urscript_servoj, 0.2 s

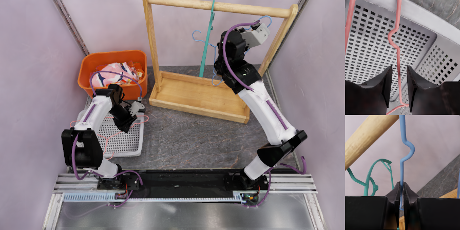R joints 31 93 112 -21 59 39, 429 -190 488, 90 -44 -2, -35 -70 -62, 4. L joints -3 87 69 -72 18 57, 238 271 118, -2 -31 -95, -87 -46 17, 22. Camera -175 10 956, 50 3 -86, 1 -100 -3
servoj([0.5461, 1.6218, 1.9614, -0.3745, 1.0304, 0.6860]) # right
rq_move(243) # right
servoj([-0.0516, 1.5163, 1.1969, -1.2485, 0.3063, 1.0024]) # left
rq_move(188) # left

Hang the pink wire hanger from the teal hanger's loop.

servoj([0.4994, 1.6605, 2.0251, -0.4052, 0.9486, 0.6795]) # right
rq_move(255) # right
servoj([-0.0511, 1.5068, 1.1880, -1.2388, 0.3058, 0.9949]) # left
rq_move(255) # left
